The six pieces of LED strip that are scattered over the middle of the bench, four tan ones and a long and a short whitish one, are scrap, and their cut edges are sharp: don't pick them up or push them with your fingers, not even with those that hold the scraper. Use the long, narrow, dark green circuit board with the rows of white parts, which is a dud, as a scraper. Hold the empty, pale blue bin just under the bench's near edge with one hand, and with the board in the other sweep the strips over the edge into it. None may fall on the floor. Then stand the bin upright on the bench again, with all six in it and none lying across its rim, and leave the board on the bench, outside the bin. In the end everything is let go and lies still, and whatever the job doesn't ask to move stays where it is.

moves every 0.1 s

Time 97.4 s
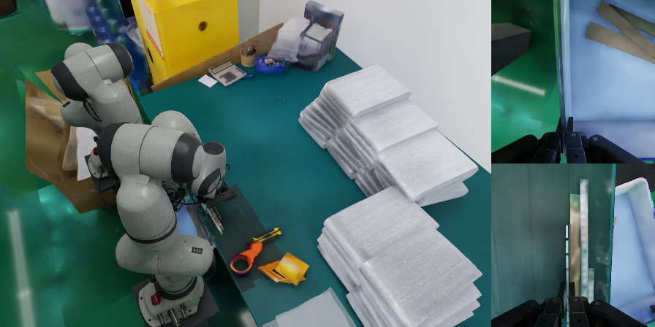C554 R467794410490599495413489451006e452632352 L414814408481596478576500435006e394645436

hold
L501500499
L502500497
R499500499 L504500494
R498500498 L504500492
R494500497 L503500493
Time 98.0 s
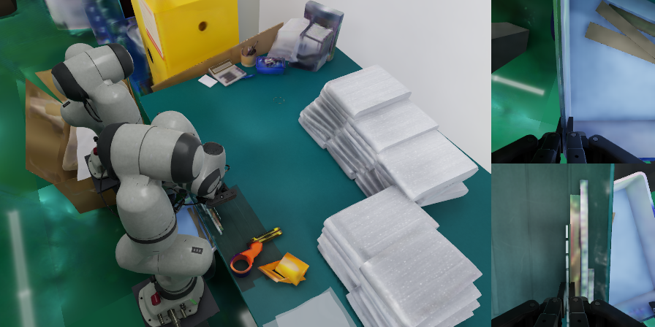C554 R466794410490599495413489451006e452632352 L415814406481596477576500435006e394646436

R492500496 L502500495
R489500495 L501500498
R488500494
R492500496
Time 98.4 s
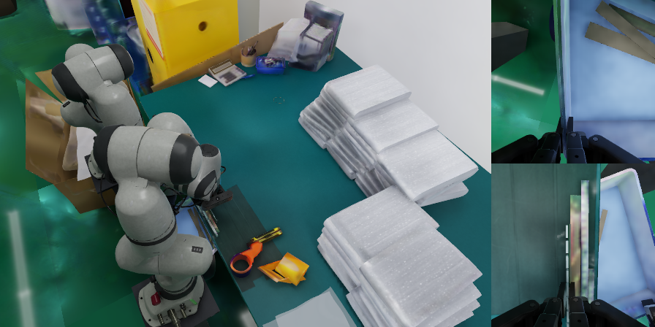C554 R463794408491599494414489451006e451632350 L416814405481596478576500435006e394646436

R493500497
R493500497
R491500496
R493500498
